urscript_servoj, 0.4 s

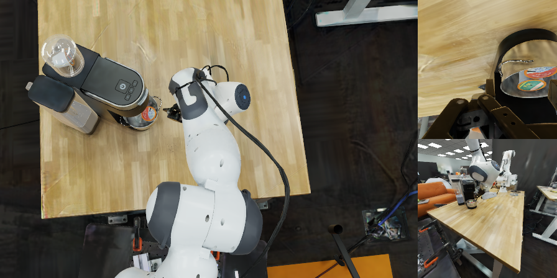R joints -32 32 28 -120 47 142 -125, 590 67 134, 14 64 -75, -98 22 1, 61. Camera 192 -96 1471, 21 2 -98, 10 -100 0
servoj([-0.5517, 0.5583, 0.4846, -2.0929, 0.8218, 2.4820, -2.1865])
rq_move(81)

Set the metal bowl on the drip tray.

servoj([-0.5515, 0.5679, 0.4850, -2.0837, 0.8220, 2.4829, -2.1881])
rq_move(82)
